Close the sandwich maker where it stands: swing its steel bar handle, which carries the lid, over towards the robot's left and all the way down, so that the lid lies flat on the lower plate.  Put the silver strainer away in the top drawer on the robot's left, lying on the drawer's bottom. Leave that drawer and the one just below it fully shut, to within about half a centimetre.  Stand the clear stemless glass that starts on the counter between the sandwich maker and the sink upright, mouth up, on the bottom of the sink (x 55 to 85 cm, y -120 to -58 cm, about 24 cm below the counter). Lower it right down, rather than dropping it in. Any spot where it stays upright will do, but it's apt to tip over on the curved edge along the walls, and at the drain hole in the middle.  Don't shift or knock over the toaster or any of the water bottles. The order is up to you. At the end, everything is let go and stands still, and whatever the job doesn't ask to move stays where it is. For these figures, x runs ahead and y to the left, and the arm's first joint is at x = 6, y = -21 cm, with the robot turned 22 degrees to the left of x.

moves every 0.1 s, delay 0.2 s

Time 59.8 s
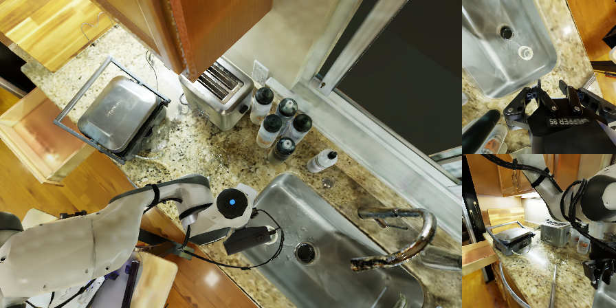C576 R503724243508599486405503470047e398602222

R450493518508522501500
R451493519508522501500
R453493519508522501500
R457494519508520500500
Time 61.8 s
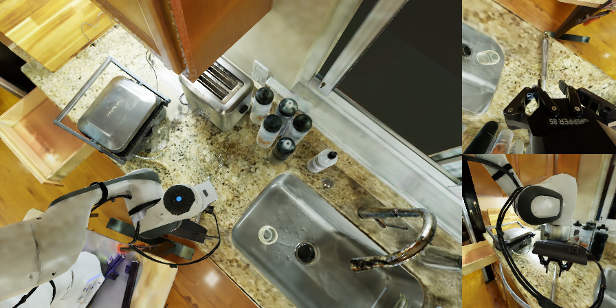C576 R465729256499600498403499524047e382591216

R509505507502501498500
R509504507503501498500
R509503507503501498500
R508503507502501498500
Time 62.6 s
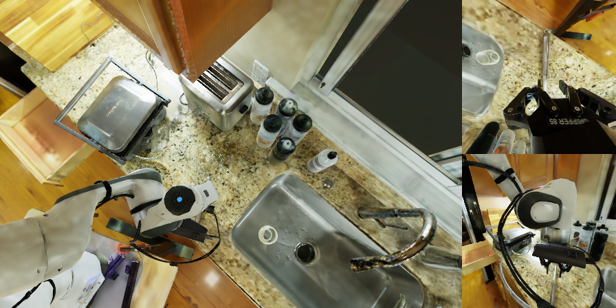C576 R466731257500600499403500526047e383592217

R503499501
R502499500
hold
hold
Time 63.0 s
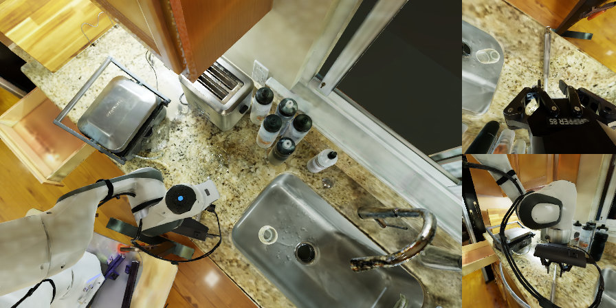C576 R467731258500600499403500525047e383593218

hold
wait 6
R499509499500499501500
R499519499
R499525499500498500500
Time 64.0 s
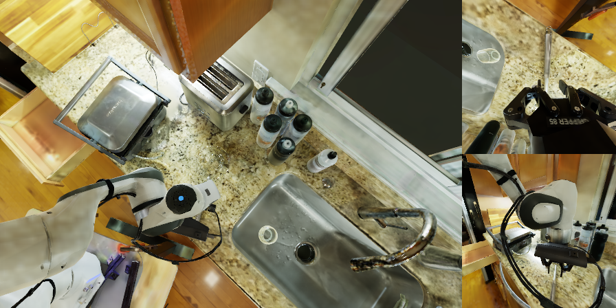C576 R467731257500600499403501525047e384593219

R502527499
R503527500
R502525502501498499500
R502518503
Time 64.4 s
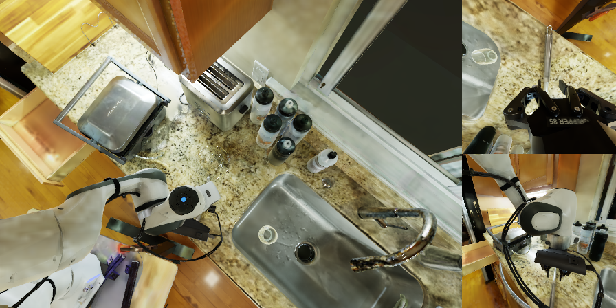C576 R467737256499600499403499524047e386595221

R503515503
R505513502
R505512502
R505511502
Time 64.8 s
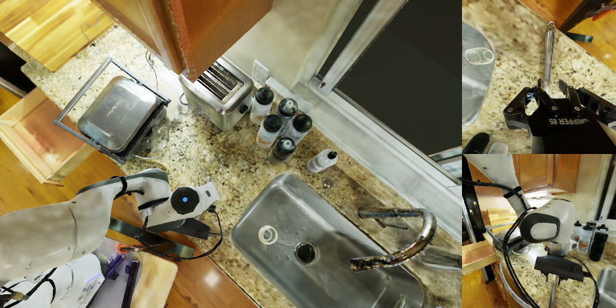C576 R466743257499600498403499522047e389597224

R505510502
R505510502
R505511502
R505510502
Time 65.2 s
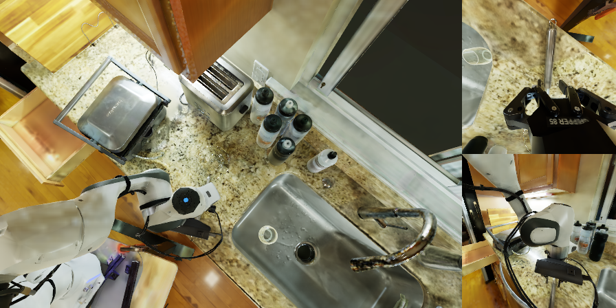C576 R466746256499600498402499522047e390599226

R505508502
R505505502
R504502503
R504501503
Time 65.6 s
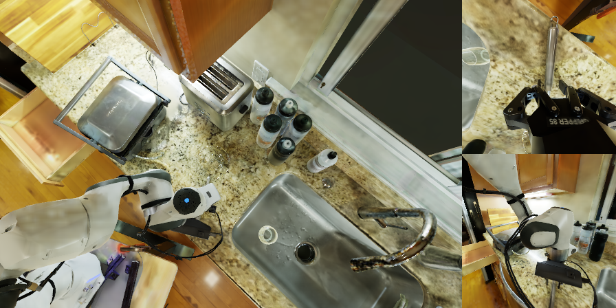C576 R466748256499600498402499522047e392600227

R504500503
R503500501
R502500500
hold
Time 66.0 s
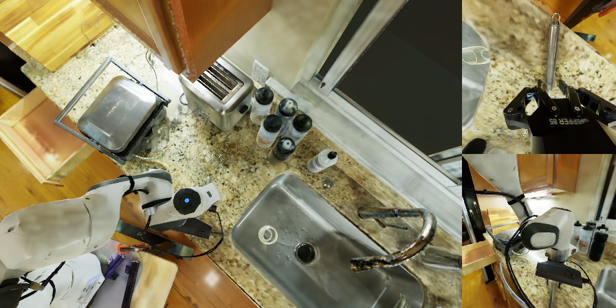C576 R467749257499600499402500522047e392600227

hold
hold
hold
hold
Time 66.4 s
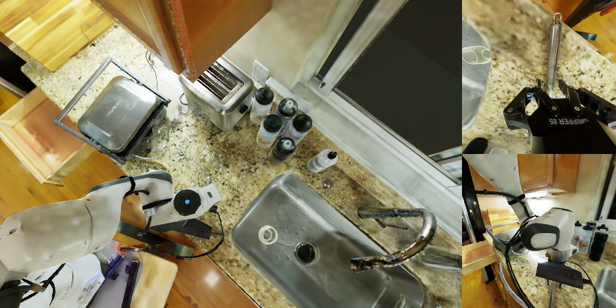C576 R468749257500600500403500522047e393600226

hold
R500500500500500500460
R500500500500500500460
R500500500500500500460
R500500500500500500465
R500500500500500500474
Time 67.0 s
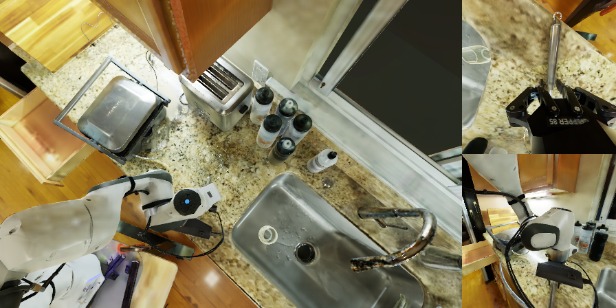C576 R467749257500600500402500522031e393600226

R500500500500500500479
R500500500500500500479
R500500500500500500479
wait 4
R494486500
R489471499
R482457499
R474444498
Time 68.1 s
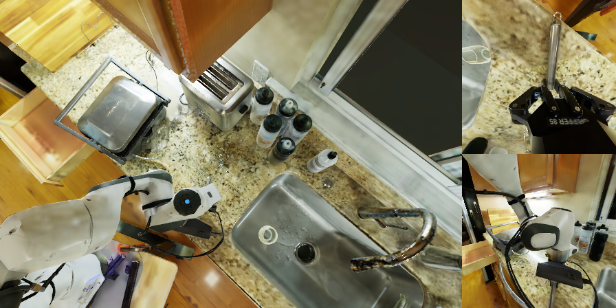C576 R468748257500600500402500522021e392600226

R469441496
R466442495
R469453493
R473464492
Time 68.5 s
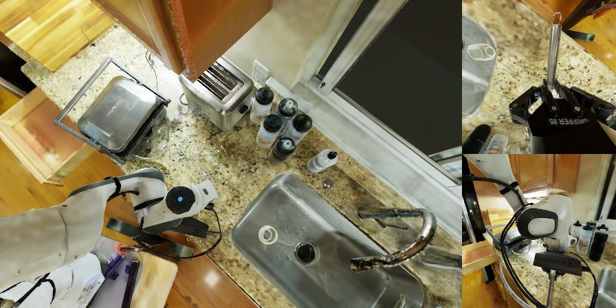C576 R465737259501600501402500520021e386595221

R480477491498502501490
R485486491498502501490
R489492492497503500490
R491494493497503500490
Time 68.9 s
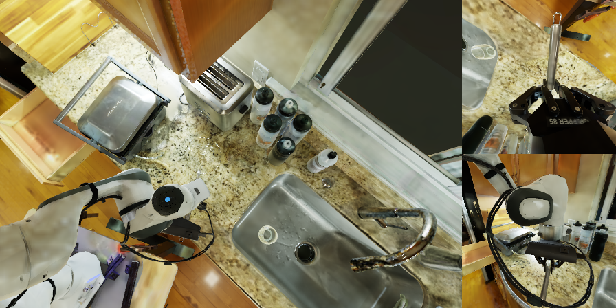C576 R460728259500600502402500520021e379590213

R492494494497502500490
R493493495
R493493496
R495493497
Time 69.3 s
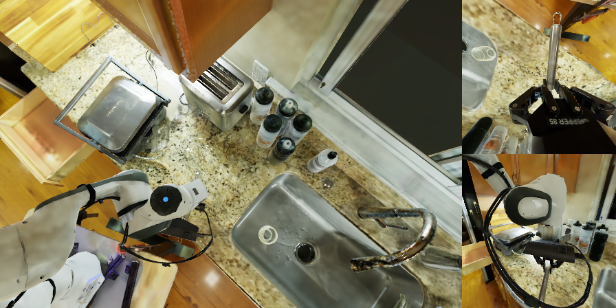C576 R459728258500600500402500521021e378589213

R496495498
R498498499
hold
hold
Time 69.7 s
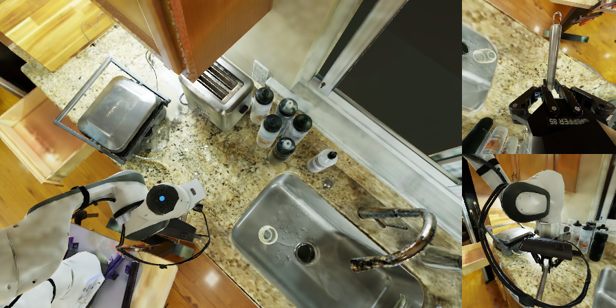C576 R457726257500600499403500522021e376589211

R501502500
R502502501
R502502501
R502502501
R502502501
R502502501
R502502501
R491489505
R480476510
R466459516500499500490
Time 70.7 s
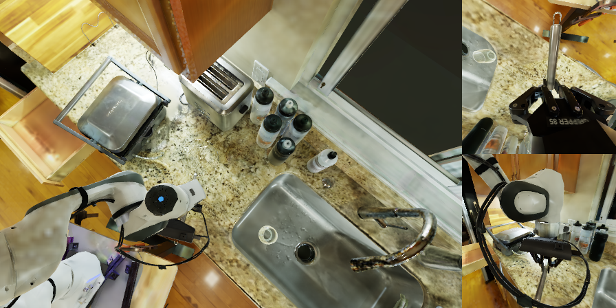C576 R457726257500600499403500522021e375588210

R454445521502498500490
R448439521502498500490
R446439517503498500490
R449447514
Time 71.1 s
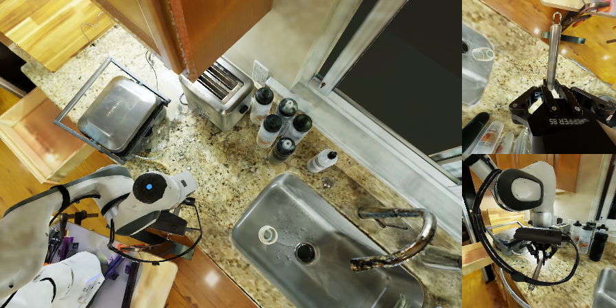C576 R450717262500600497402500521021e370587205

R452456512502498499490
R454466512
R454472513501498499490
R455477513500497500490
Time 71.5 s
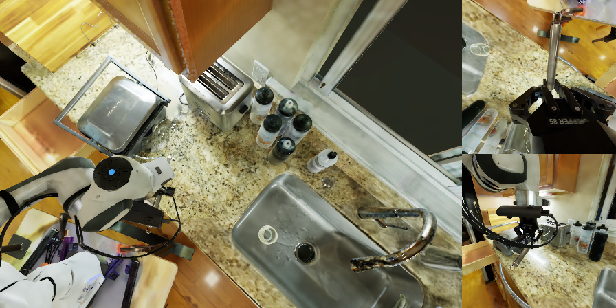C576 R436702268500600499402500519021e359585193

R455481515500497500490
R454484517501497500490
R454487518501497500490
R452491518501497500490
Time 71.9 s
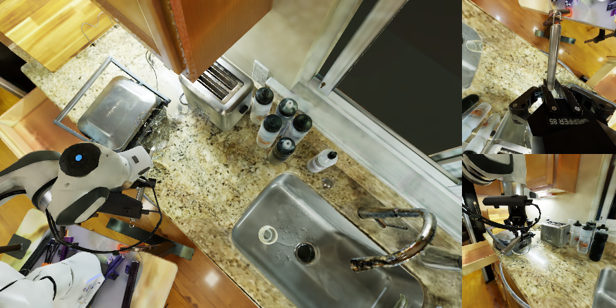C576 R424696273500600499401500516021e354585188

R451494519502496501490
R451496520502497501490
R450496520502497502490
R450497521502497502490
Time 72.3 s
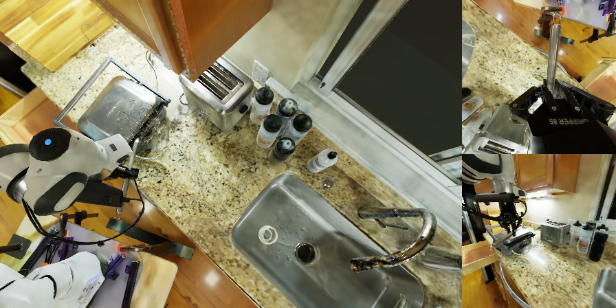C576 R412694280502600498401502511021e352585185

R451497520502497502490
R451497520501497502490
R451497520501497502490
R452497520501497502490
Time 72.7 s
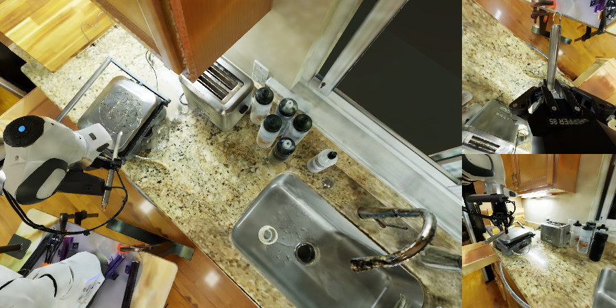C576 R399694286502600498400502507021e351586185

R452497521501497502490
R452497523501496502490
R454497525501497502490
R454497527501497503490
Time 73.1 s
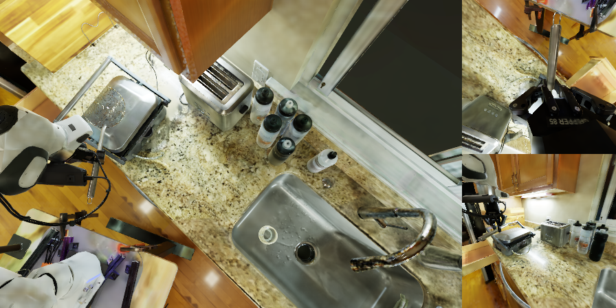C576 R385694291502600499400502502021e350586185

R453498528501497503490
R454499529501497503490
R453500530500497503490
R452500531500496503490
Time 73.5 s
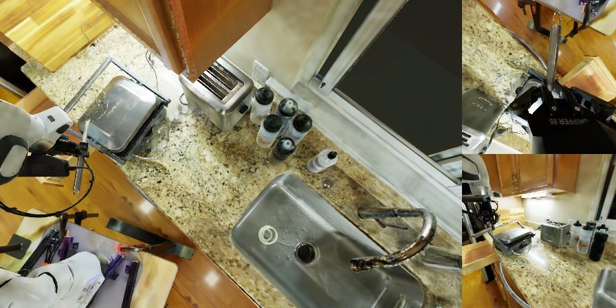C576 R373693297503600499400503498021e350585187

R453501531500497503490
R452501531500497503490
R452501531500497503490
R452501530500497503490
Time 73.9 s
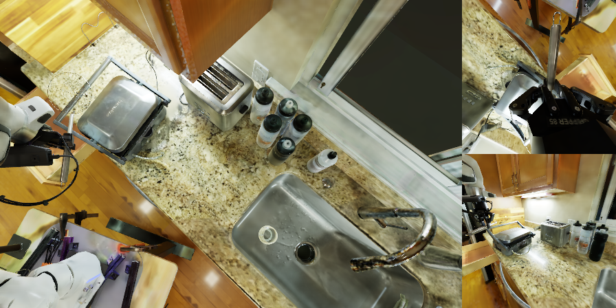C576 R360693303503600499400503493021e350585191

R451502530500497504490
R450503530500496504490
R451504529500496503490
R450506529500497503490
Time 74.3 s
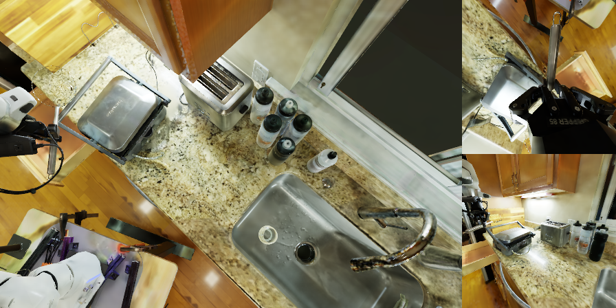C576 R347693310503600499401503489021e350585198

R450507528500497503490
R452508528500497502490
R452510527501496502490
R452511527501496501490
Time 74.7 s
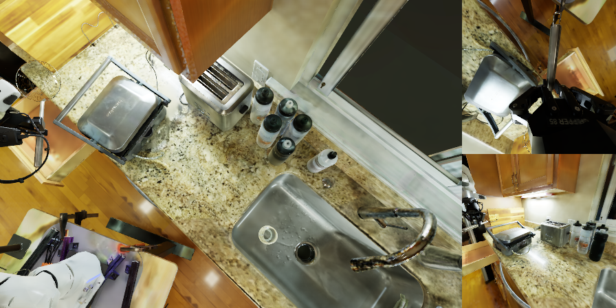C576 R333694315502600499401501485021e350585205

R452512526501496501490
R452513525500496501490
R451515524500496502490
R452516523500497502490
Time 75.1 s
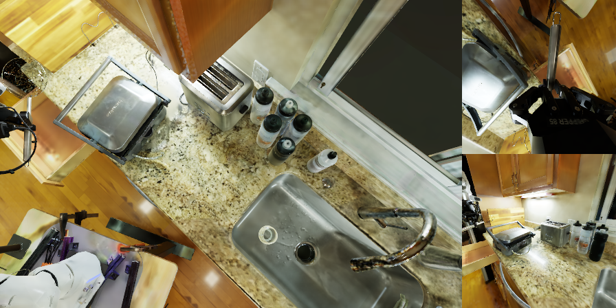C576 R320697320502600499402502481021e350587213

R451518522501497502490
R451519521501497502490
R451520519500496502490
R451522518500497502490
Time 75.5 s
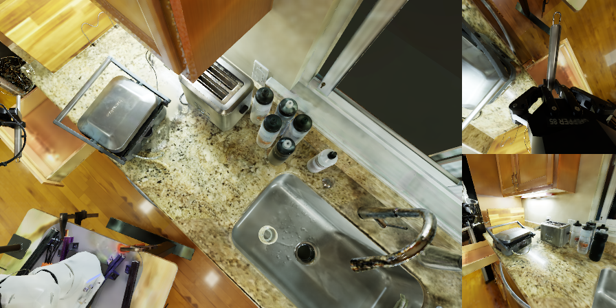C576 R307701324502600499403502477021e349589222

R452524518500497502490
R453525518500497502490
R455529517500497502490
R458533517500497502490
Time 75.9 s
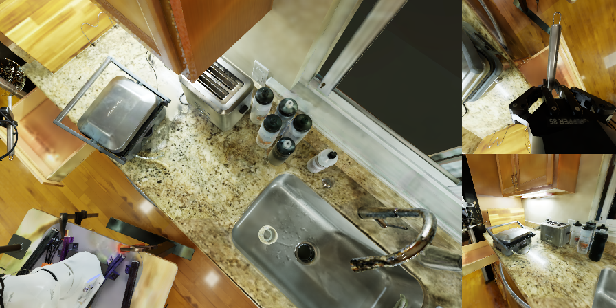C576 R295707327502600499404502474021e347593231

R460535516500498502490
R465540515
R470544514501499502490
R475545513
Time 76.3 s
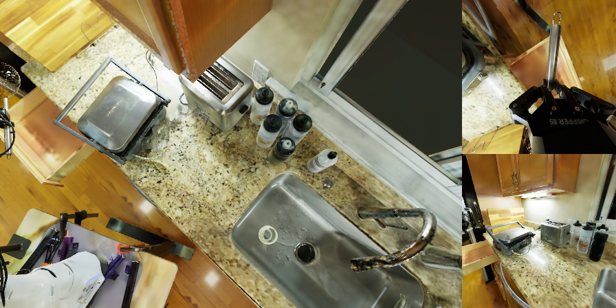C576 R284716329502600499404502470021e344599240

R481548512
R485549511
R488548510
R491549509
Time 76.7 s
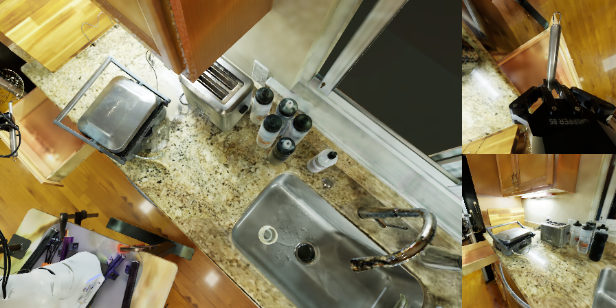C576 R278729331502600499405502469021e341605248

R492550509
R493549508
R493549508
R493550508
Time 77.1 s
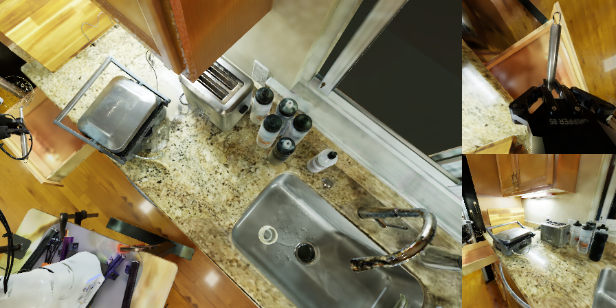C576 R277744331502600499405502469021e338613255

R493549508
R493550507
R493551507
R494550507
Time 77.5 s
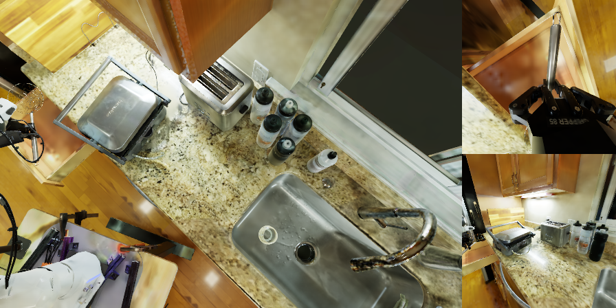C576 R277758332502600499405501469021e335620260

R494547507
R494544507
R494537507
R494533507
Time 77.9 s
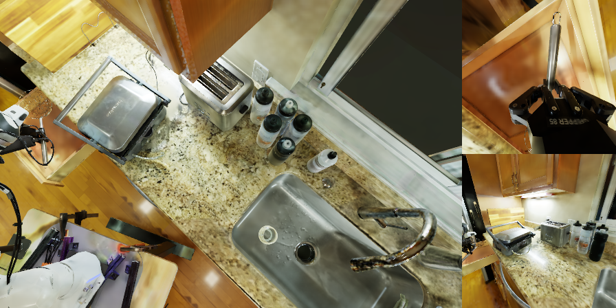C576 R276772332502600499405501469021e333629265

R495529507
R495526507
R496519507
R496518506
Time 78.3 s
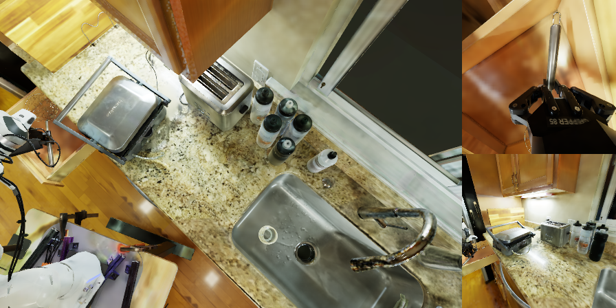C576 R276781332502600499405501469021e331636267

R496516506
R496515505
R496514504
R497514504
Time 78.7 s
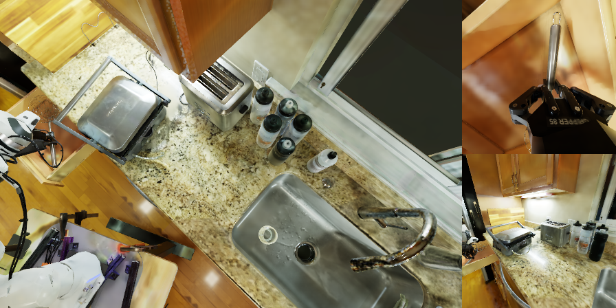C576 R276786332502600499405501469021e330640269

R497513504
R497513504
R497513504
R497510504
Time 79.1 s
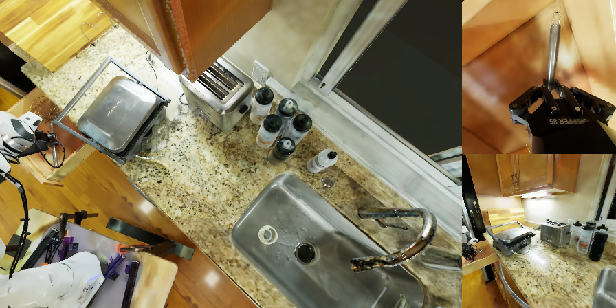C576 R276789332502600499405501469021e329642269

R497507504
R497505504
R497503504
R498503503
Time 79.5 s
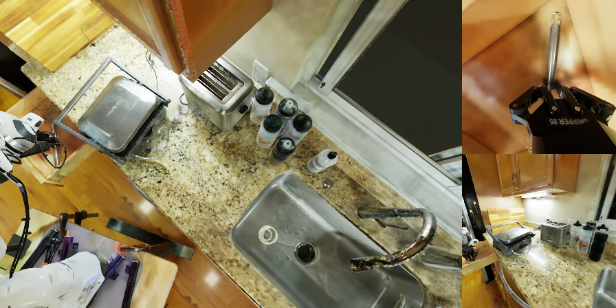C576 R276791333501600499405501469021e329644270

R499503501
hold
hold
hold
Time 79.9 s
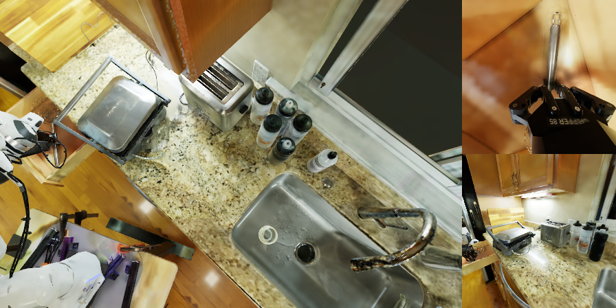C576 R275791333501600500405501470021e328645270

hold
R501500499499499500519
R501500499499499500519
R501500499499499500519
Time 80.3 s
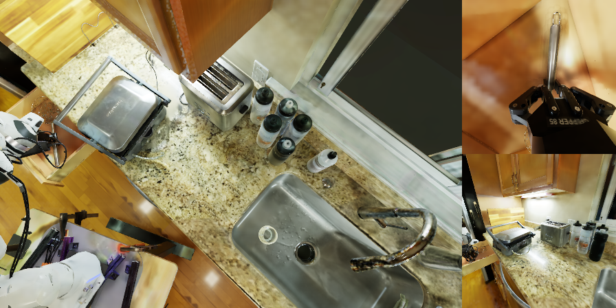C576 R275792334501600500405501470021e328645270

R501500499499499500511
hold
hold
hold
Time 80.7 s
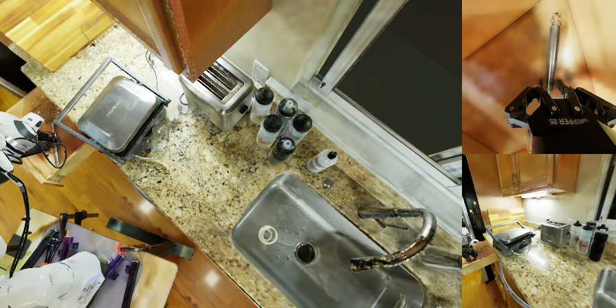C576 R275792333501600500405501470039e328645270

hold
hold
hold
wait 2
R499482499
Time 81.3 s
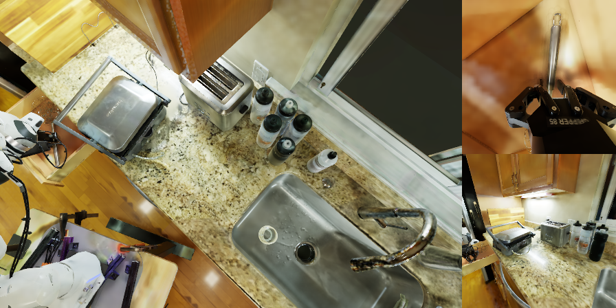C576 R275792333501600500405501469039e328645270

R498464499
R499442499
R502423497
R504415491
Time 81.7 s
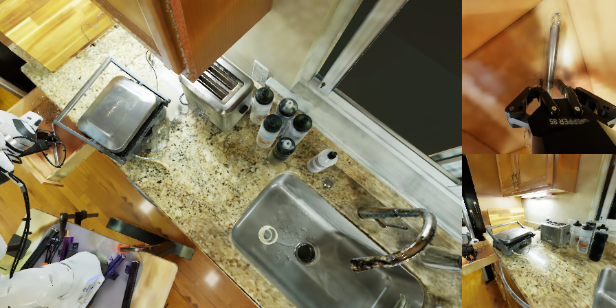C576 R274789335500600500405500469039e329643269

R505415484499499499500
R501429470497496497500
R497443459496493495500
R492464449494489494461
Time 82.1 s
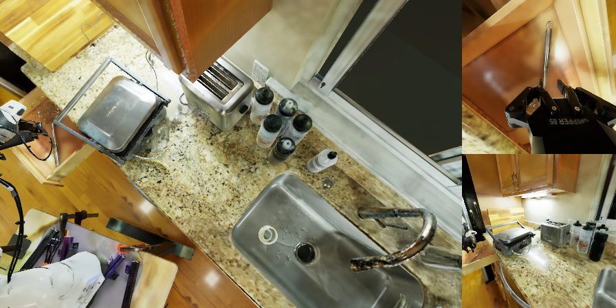C576 R273767337501600501405501467039e332630265

R487479444494487493461
R486488445494486492464
R485493446494486492473
R485494448495485492482
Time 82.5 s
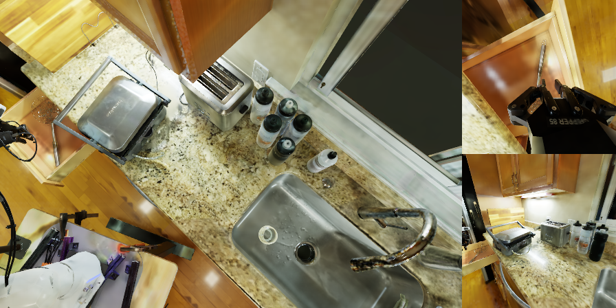C576 R269757326507600496410504457022e331621259

R486494451496485491491
R486495453496484491500
R486496453497484491500
R486498455497484491500
